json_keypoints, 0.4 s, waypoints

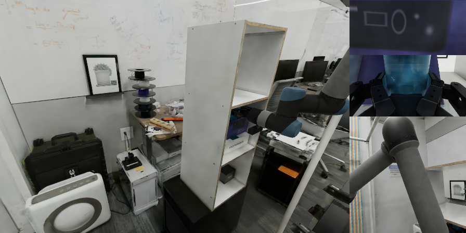R 686 -181 -77, 100 6 -1, -6 100 1, 63. Camera 171 509 217, 77 -49 -40, -52 -85 3
{"arm": {"points": [566.3, -188.1, -75.2, 688.4, -222.6, -76.9, 683.7, -139.9, -76.4]}}

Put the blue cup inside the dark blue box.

{"arm": {"points": [574.2, -187.5, -73.4, 694.4, -202.7, -86.8, 692.2, -159.9, -86.6]}}
